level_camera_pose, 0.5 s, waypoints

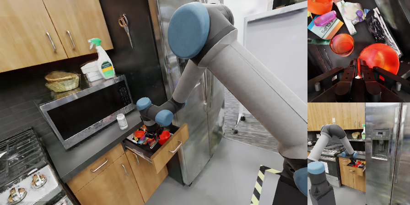R -93 546 687, 6 97 23, 95 -12 27, 6. Camera 483, -8 40 91, 98 20 0
R477636422506597523595488527006

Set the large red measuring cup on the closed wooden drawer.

R456613416498597523580488558000
